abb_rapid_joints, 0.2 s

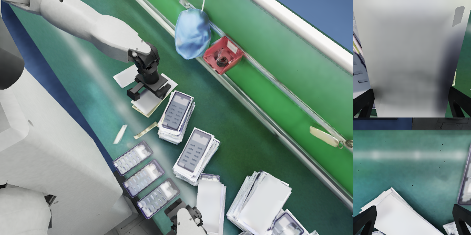R joints -32 -72 86 129 61 21 62, 232 -237 90, 0 0 -100, -5 100 0, 89. L joints 54 64 -86 -119 -36 -17 69, 411 214 170, 5 -3 -100, -22 97 -4, 84. Camera 202 -232 940, 25 35 -90, 82 -58 0
T_ROB_R: MoveAbsJ [-31.5,-71.8,86.1,129.5,61.4,21.0,62.4], vmax, fine, tool0;
T_ROB_R: g_MoveTo 89.3;
T_ROB_L: MoveAbsJ [54.1,63.9,-85.8,-118.9,-36.3,-17.0,69.1], vmax, fine, tool0;
T_ROB_L: g_MoveTo 83.9;

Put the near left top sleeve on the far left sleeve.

T_ROB_R: g_MoveTo 90.0;
T_ROB_L: MoveAbsJ [53.7,70.7,-86.5,-115.4,-39.6,-27.1,62.4], vmax, fine, tool0;
T_ROB_L: g_MoveTo 77.9;
